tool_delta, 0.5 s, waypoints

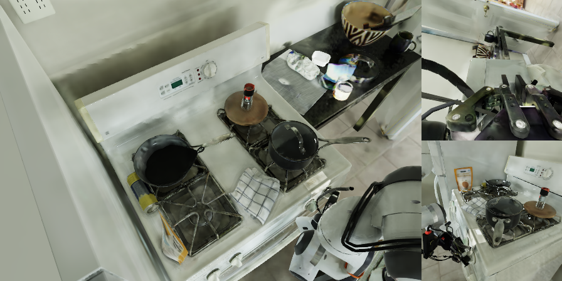R 468 1005 398, 56 8 83, 12 98 -18, 18. Camera 950, 0 84 54, 100 0 0

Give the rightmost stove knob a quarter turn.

R501500499500499500523
